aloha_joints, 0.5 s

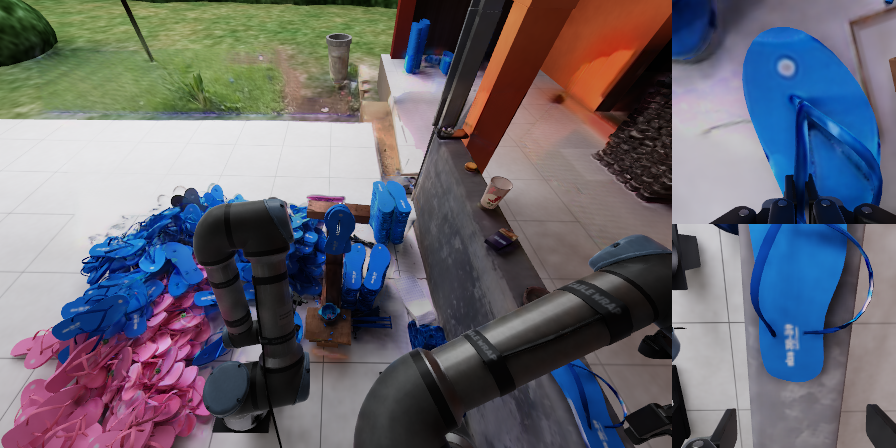R joints -160 -64 -97 -114 76 -70, -93 -566 638, -25 -1 -97, 2 -100 0, 88. L joints -79 -134 -156 15 95 28, 260 186 62, -9 6 -99, -30 -95 -4, 9. Camera -112 -6 1205, 65 -1 -76, 1 -100 2
[-1.384, -2.338, -2.717, 0.269, 1.651, 0.483, 0.10, -2.786, -1.118, -1.699, -1.983, 1.326, -1.222, 1.00]

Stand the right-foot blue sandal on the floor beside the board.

[-1.376, -2.423, -2.704, 0.339, 1.647, 0.499, 0.35, -2.786, -1.118, -1.699, -1.983, 1.326, -1.222, 1.00]
